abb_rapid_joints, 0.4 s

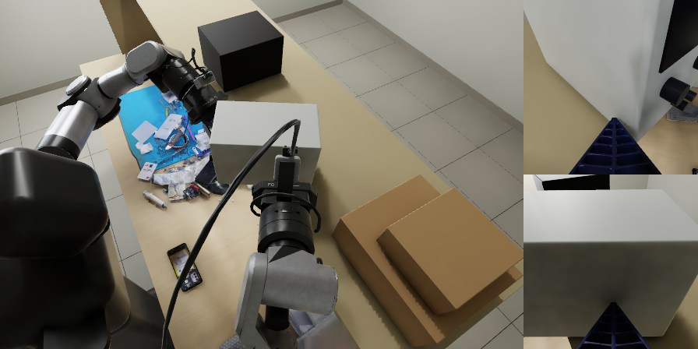R joints -73 -74 21 -100 70 -56 79, 486 -82 538, 51 80 -31, 85 -53 1, 0. L joints -55 75 -14 -92 -48 -65 -45, 445 123 478, 26 -92 -30, -96 -28 0, 0. Camera 261 -369 1060, 28 48 -83, 87 -49 1
T_ROB_R: MoveAbsJ [-72.7,-73.8,21.4,-100.5,70.3,-56.2,79.1], vmax, fine, tool0;
T_ROB_R: g_MoveTo 0.0;
T_ROB_L: MoveAbsJ [-54.8,75.0,-13.8,-92.2,-47.7,-65.2,-45.1], vmax, fine, tool0;
T_ROB_L: g_MoveTo 0.0;

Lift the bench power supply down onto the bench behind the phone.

T_ROB_R: MoveAbsJ [-73.2,-72.9,21.8,-99.8,70.7,-56.3,78.8], vmax, fine, tool0;
T_ROB_L: MoveAbsJ [-53.9,75.3,-13.0,-93.2,-47.0,-65.6,-44.8], vmax, fine, tool0;
